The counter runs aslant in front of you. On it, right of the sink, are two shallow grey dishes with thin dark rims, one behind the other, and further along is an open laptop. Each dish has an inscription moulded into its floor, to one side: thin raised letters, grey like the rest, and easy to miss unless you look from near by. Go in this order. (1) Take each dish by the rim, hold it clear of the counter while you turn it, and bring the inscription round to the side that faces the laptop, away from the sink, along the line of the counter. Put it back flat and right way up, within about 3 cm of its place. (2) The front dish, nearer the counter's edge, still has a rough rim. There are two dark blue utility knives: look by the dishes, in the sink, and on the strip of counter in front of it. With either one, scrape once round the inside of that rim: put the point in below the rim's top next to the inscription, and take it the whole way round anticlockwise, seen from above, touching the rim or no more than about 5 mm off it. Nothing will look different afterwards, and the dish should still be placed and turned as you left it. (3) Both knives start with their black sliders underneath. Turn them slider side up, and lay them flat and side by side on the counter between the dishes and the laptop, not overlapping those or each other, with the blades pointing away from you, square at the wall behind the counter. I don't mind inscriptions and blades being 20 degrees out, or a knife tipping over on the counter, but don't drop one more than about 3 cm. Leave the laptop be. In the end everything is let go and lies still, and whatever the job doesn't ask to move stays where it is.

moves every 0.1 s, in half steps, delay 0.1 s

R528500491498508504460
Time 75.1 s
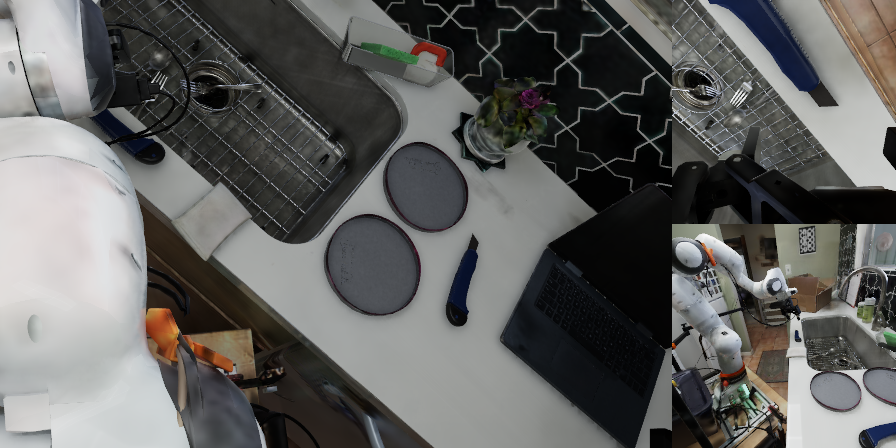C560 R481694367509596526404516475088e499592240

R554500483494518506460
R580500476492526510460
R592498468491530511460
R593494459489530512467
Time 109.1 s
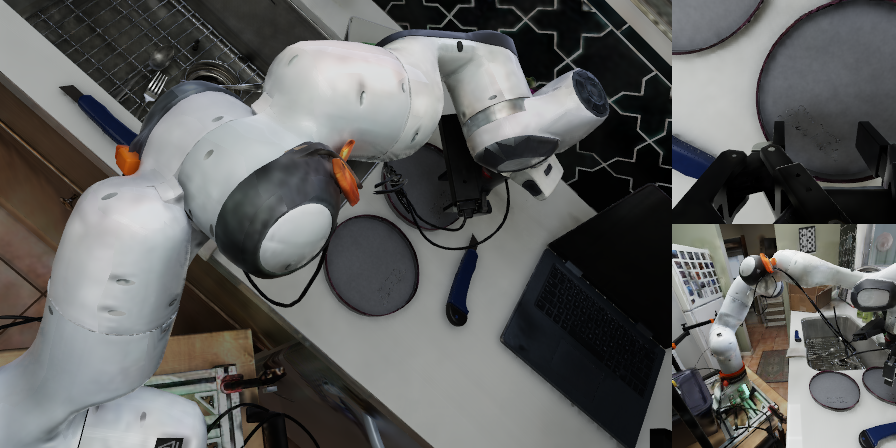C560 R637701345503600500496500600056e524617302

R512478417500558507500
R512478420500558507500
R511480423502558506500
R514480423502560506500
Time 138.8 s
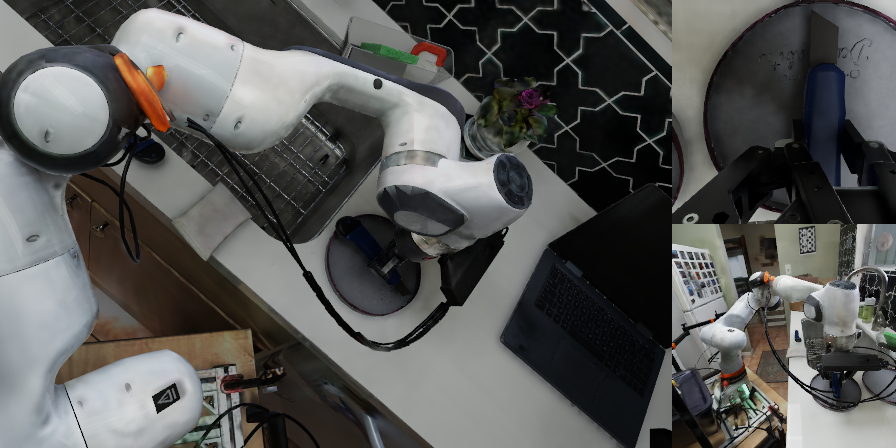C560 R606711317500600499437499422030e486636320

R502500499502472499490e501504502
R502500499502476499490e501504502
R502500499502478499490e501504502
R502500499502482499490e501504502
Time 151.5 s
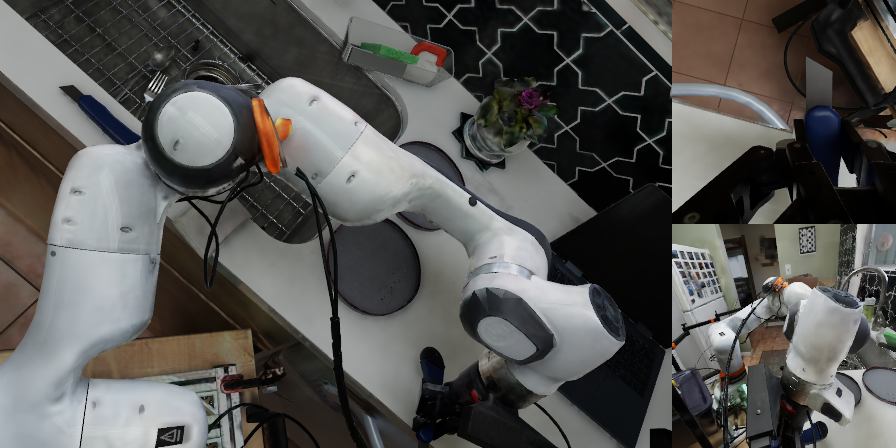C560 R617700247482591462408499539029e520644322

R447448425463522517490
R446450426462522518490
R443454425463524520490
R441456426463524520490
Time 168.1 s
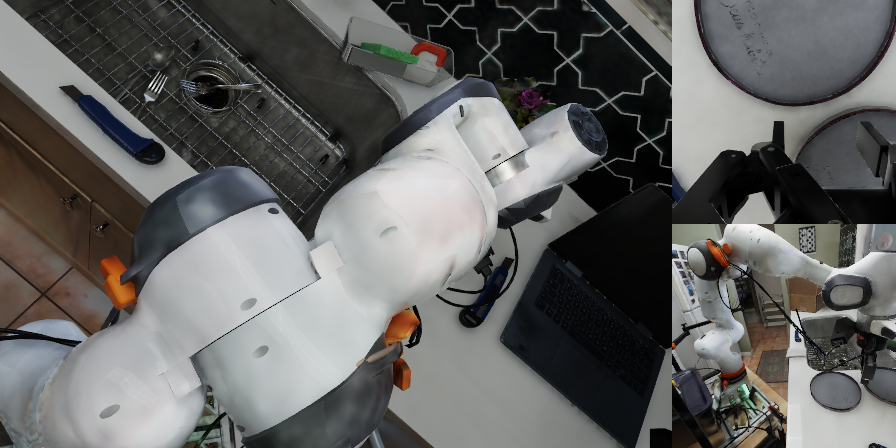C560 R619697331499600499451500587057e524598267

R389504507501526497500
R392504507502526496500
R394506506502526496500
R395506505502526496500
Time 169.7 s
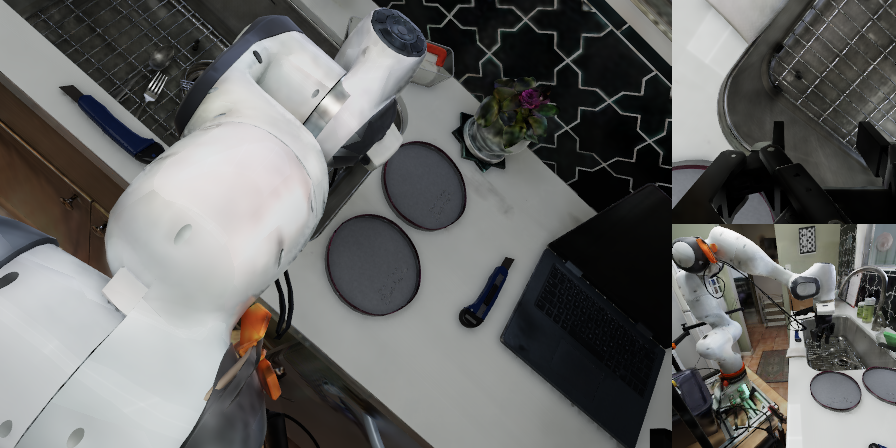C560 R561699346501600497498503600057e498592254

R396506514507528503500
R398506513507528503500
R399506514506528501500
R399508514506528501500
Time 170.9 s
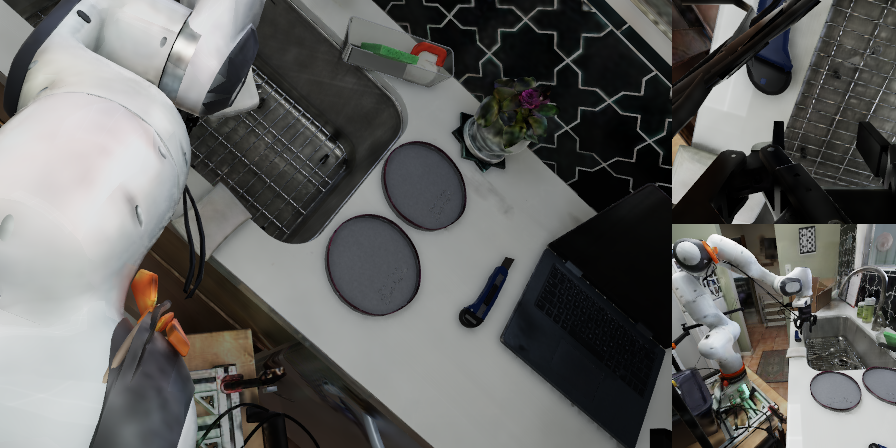C560 R517701358501600498535502594057e487593250

R404506518505528504500
R403504521505528504500
R432500517505522504500
R437498518503520505500
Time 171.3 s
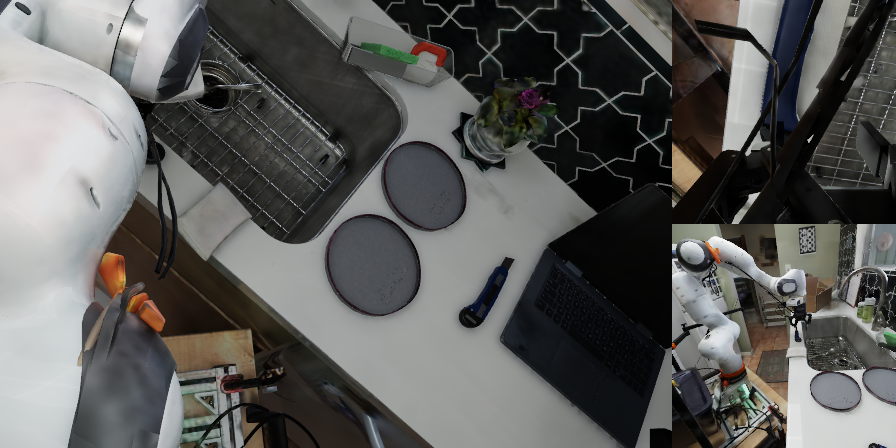C560 R504702360503600499545500589057e485593250

R443500519503520505500
R443500519503520508500
R452502515503514508500
R457504514503514508500
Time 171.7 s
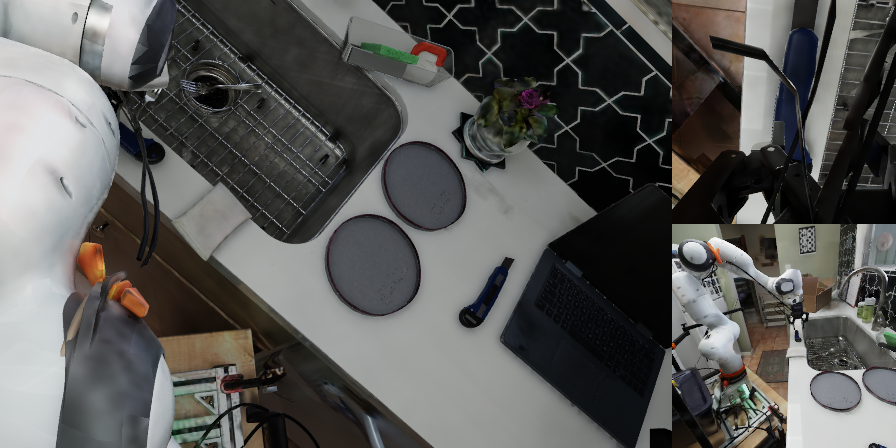C560 R497701362504600499552499586057e484593251

R461504514501512509500
R461504514501512509500
R466504513501510509500
R467504512501510509500
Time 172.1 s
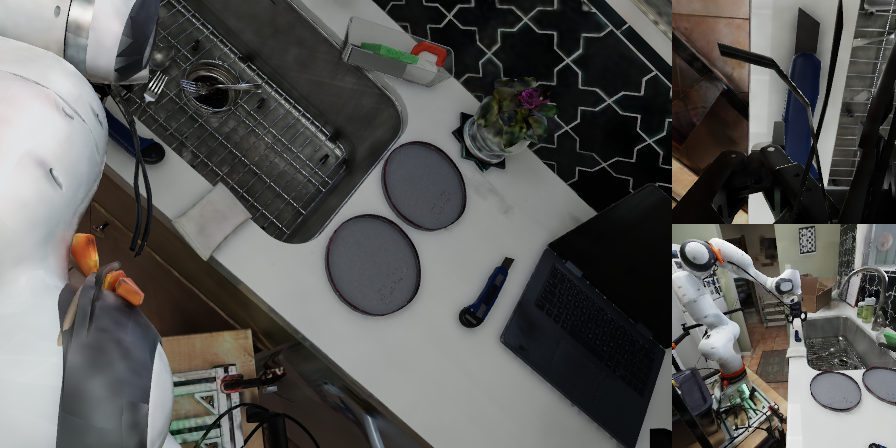C560 R493702363503600499555499583057e484593251

R469504511501510509500
R469504511501510509500
R469504511503508508500
R475502509502506506500
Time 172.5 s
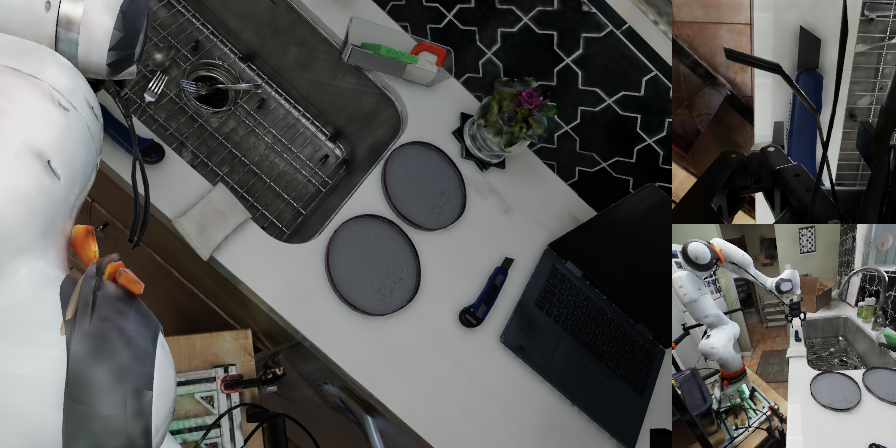C560 R490702364503600499558499582057e484593252

R481502508502506506500
R487502506500504507500
R490502507500504507500
R492502506500504507500
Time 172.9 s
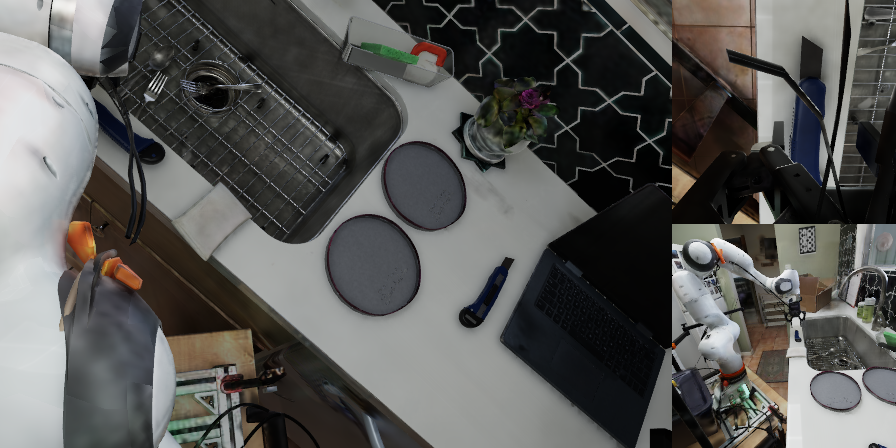C560 R488702364503600499558499581057e484593253

R492502506500504507500
R493502504502504506500
R495502503502502506500
hold
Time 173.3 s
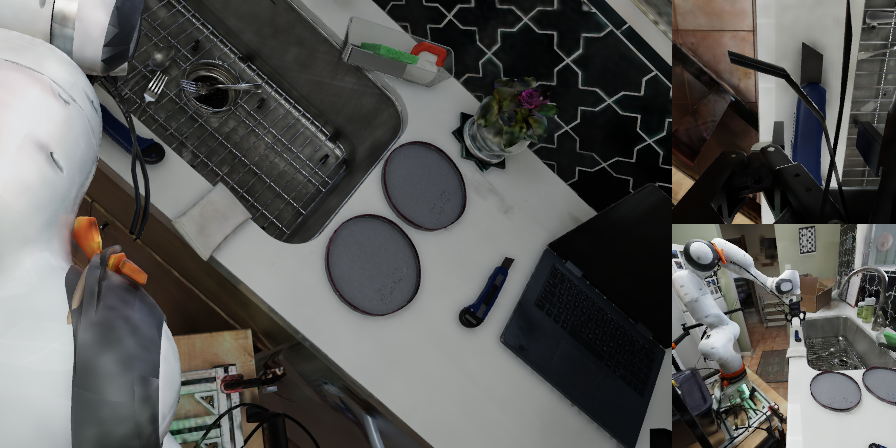C560 R487702365501600499560500580057e485593253

hold
hold
hold
hold
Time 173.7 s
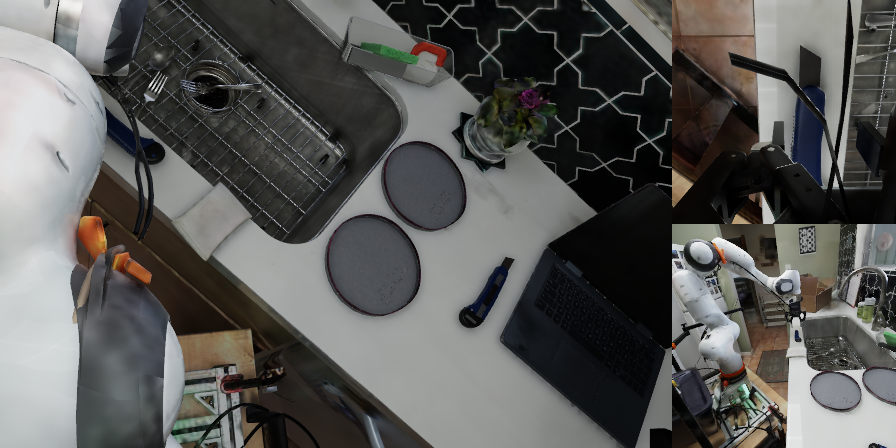C560 R487702365499600500560500580057e485593254

hold
hold
R502500496
R501522497499500498492
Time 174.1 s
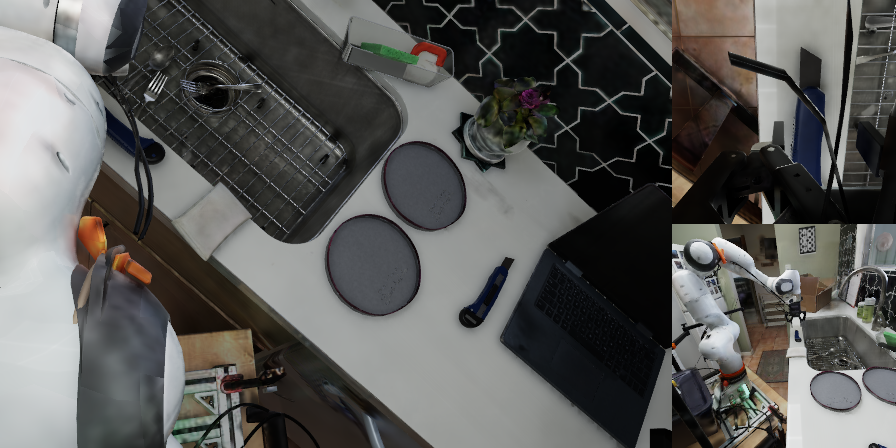C560 R487702366499600500560500580057e486593254

R499538498499500498492
R499550498499500498494
R499542498
R500538500
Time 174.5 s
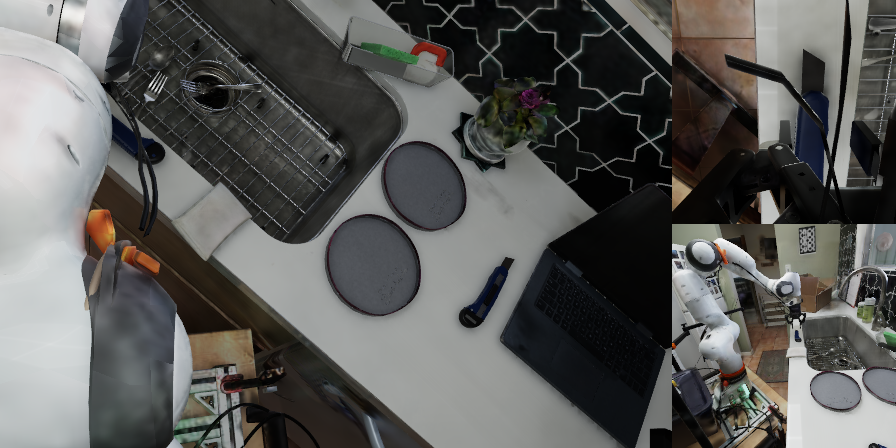C560 R487707365498600500559501580048e487593255

R503532501
R504530499
R504528499500502493500
R506524498500502493500
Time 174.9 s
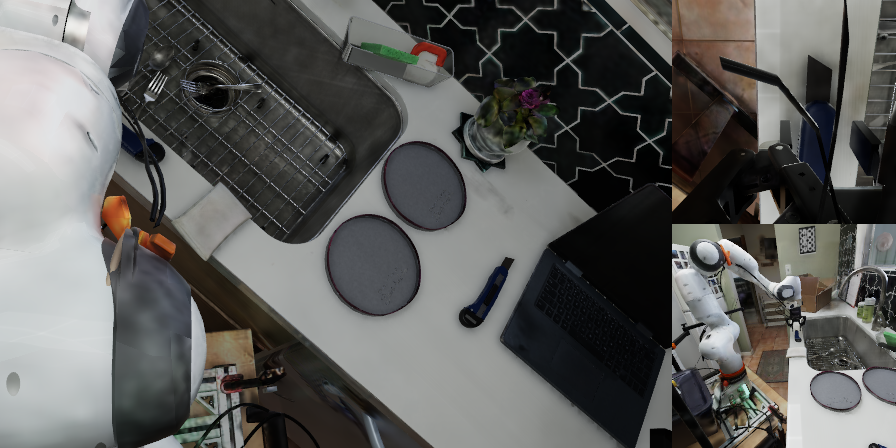C560 R486711365497600500559502581048e488593258

R506522498500502493500
R507520500500502493500
R507520500500502493500
R507518500500504493500
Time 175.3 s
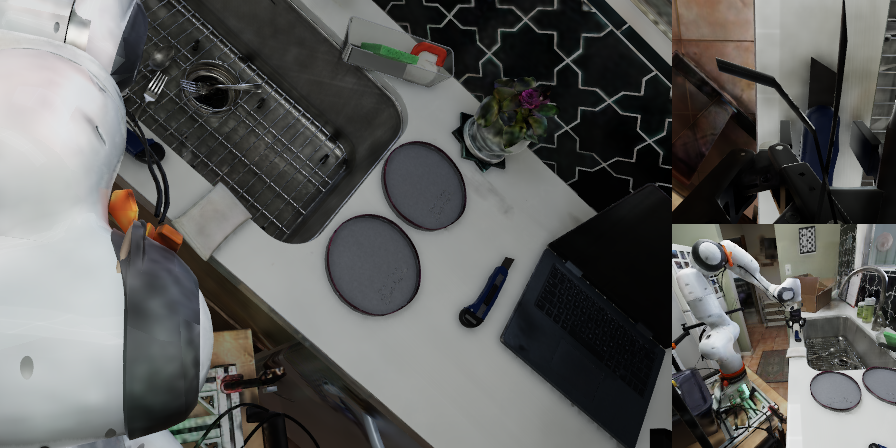C560 R486713365497600500558502581048e489593259

R507514500500504493500
R507510500500504493500
R507506500498502494500
R507504500498502494500
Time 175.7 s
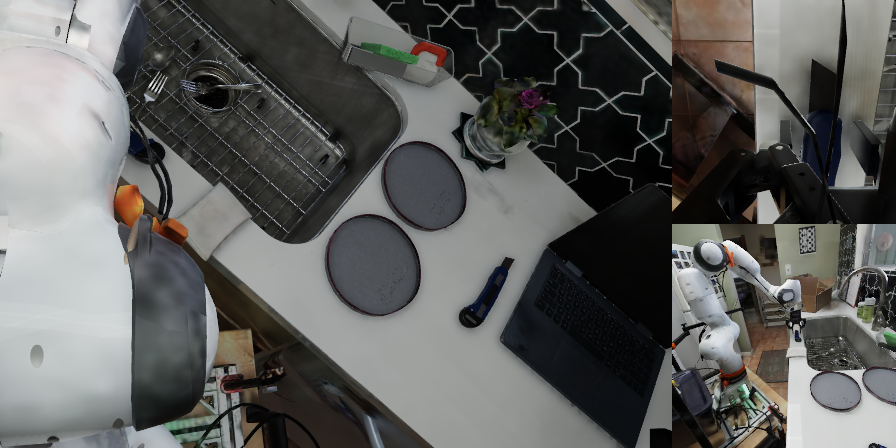C560 R486715366497600500559502581048e490593260

R507504500500502493500
R507502500500502493500
R506502498
R504502499
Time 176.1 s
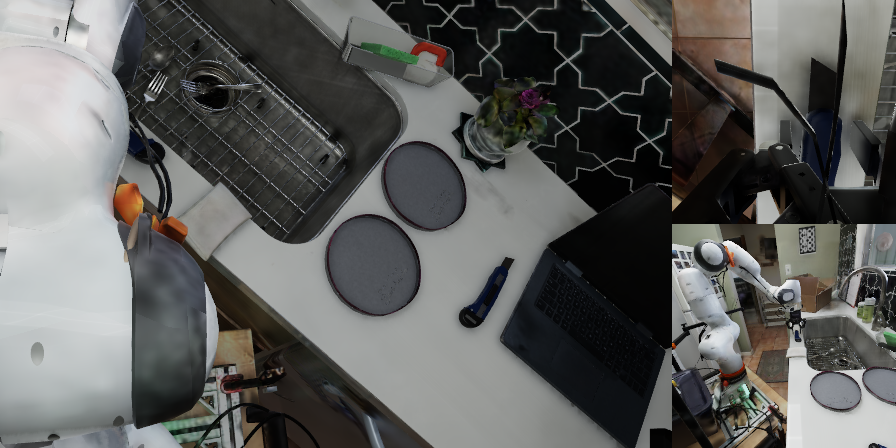C560 R487715365499600500559501581048e490593260

hold
hold
hold
hold
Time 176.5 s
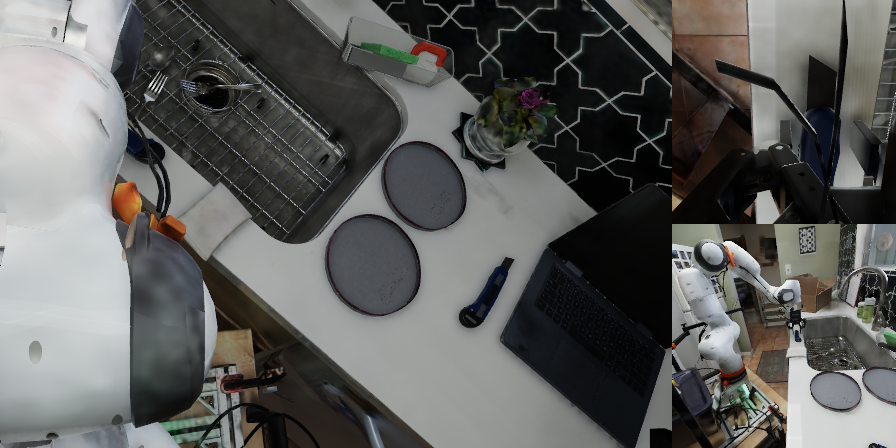C560 R487715366500600500559500580048e490593260

hold
R501500497500500500490
R502500496500500500490
R502500496500500500460
R502498499500500500462
R502498499500500500466
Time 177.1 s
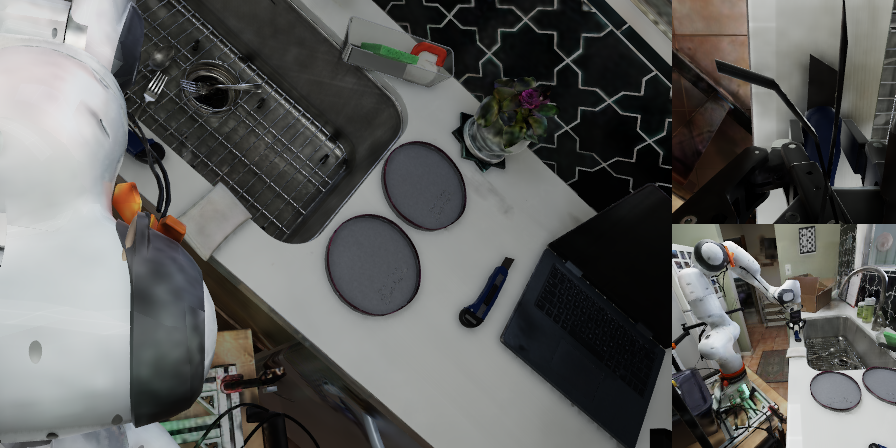C560 R487715365500600500560500580029e489593260

R502498499500500500471
R502498499500500500471
R502498499500500500471
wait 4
R502468499
R500438500
R501416494
R501402487499496503490
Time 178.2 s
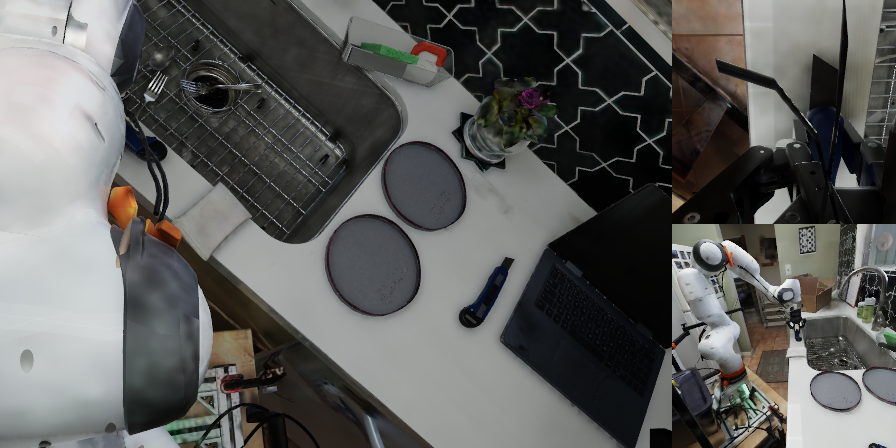C560 R488711366501600501560499580029e488593257

R512416468500488507490
R522436447499480510490
R534458429501476512490
R543474413501472512490
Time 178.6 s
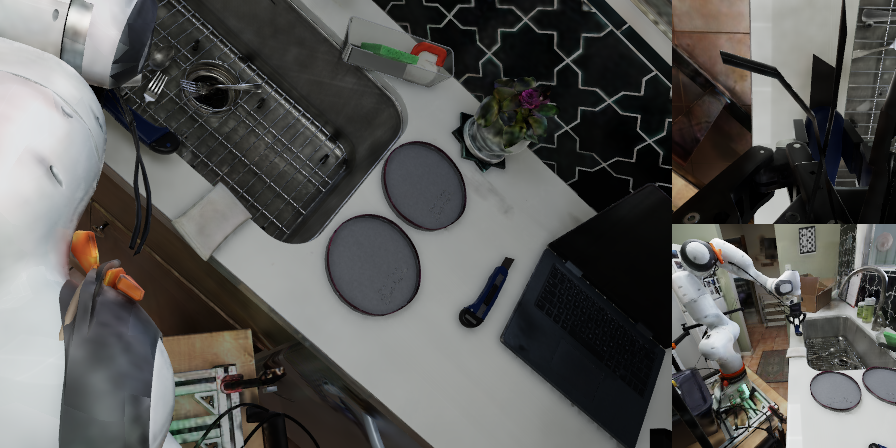C560 R493701362499600502556499583029e483593249

R546482407502472513490
R545484405502470513490
R542482405503470515490
R540482406503470515490
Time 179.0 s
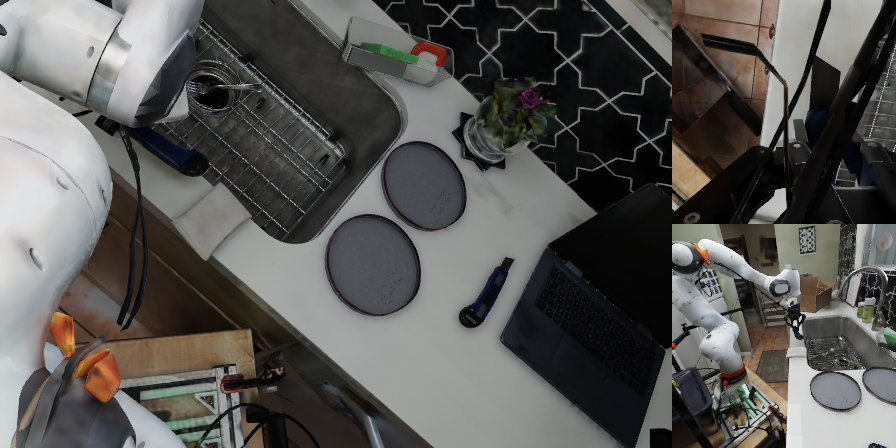C560 R503700351494600502544501590029e480595239

R539482407504470517490
R537484408504468517490
R534484410504468517490
R532484411504468517490
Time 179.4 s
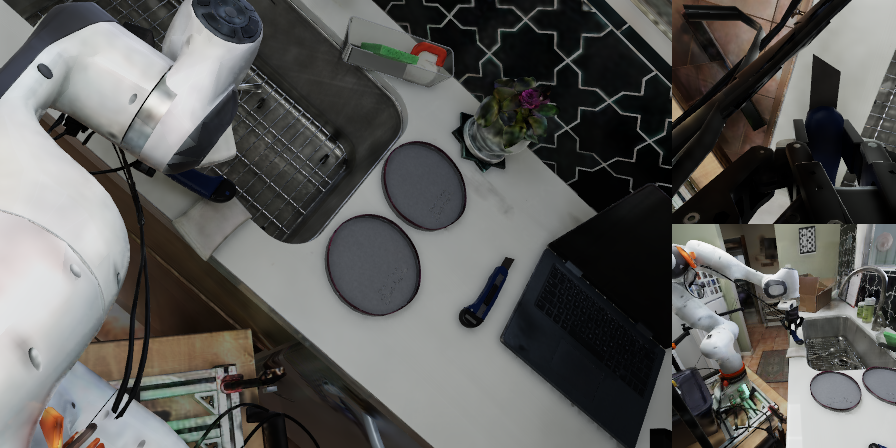C560 R512698338489599502532502595029e478597230

R533484413504468517490
R538484412503468515490
R542484412503468515490
R547486411502468513490
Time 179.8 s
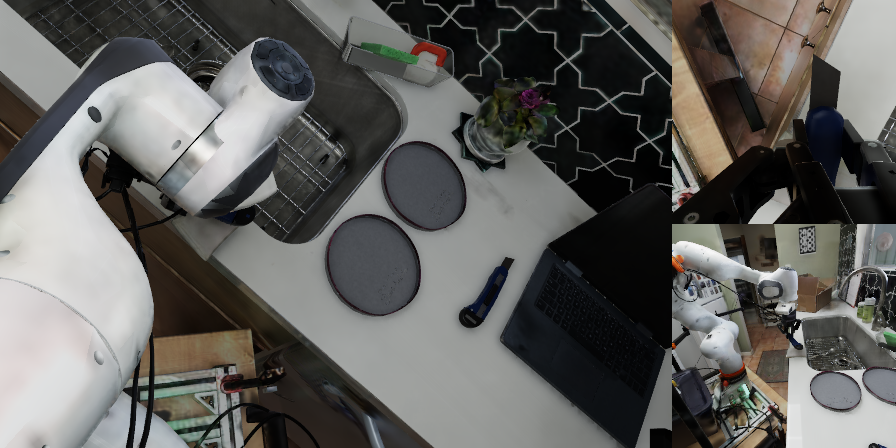C560 R519697327481598502518501598029e477599223

R548486410502470513490
R551486411499470513490
R551486411499468513490
R550484413499468513490
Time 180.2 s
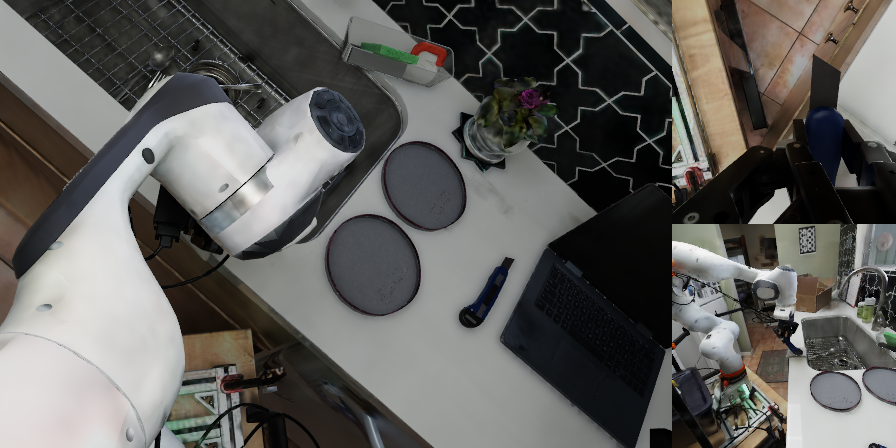C560 R528696315476597500505501600029e477600220

R550484413497468514490
R552482415497470514490
R554480416497470514490
R555476417497468514490
